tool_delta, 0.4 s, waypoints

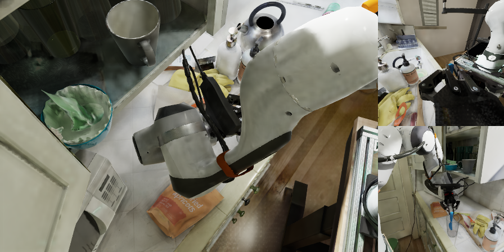R 191 685 392, 88 21 42, 42 3 -91, 21. Camera 870, 0 89 45, 100 0 0

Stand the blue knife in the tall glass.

R496501500499499500479
